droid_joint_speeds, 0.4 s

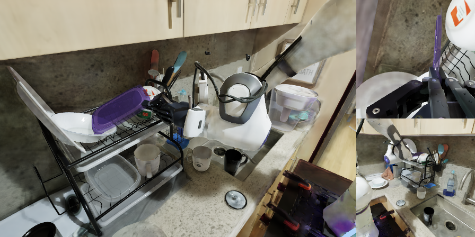R joints 6 -1 25 -134 -154 132 49, 615 300 398, 98 21 2, 10 -36 -93, 6. Camera 221 597 638, 57 -64 -52, -75 -66 -1

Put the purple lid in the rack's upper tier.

[0.00, 0.00, 0.00, -0.01, -0.02, -0.02, 0.02, 1.00]
